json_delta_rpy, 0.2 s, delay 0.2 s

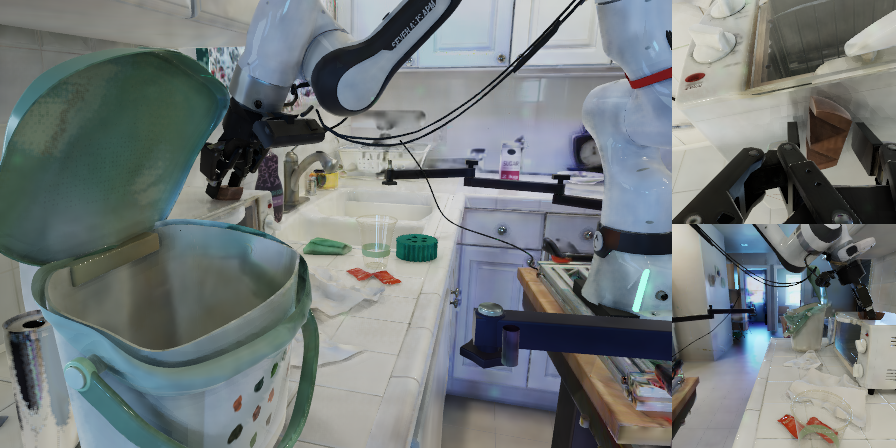R 715 68 219, 43 -22 -88, 47 88 0, 45. Camera 435 889 374, 10 -96 -25, -99 -10 0

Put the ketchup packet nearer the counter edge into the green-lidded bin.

{"arm": {"position": {"x": -18.8, "y": 10.1, "z": 9.1}, "grip": 0.52}}
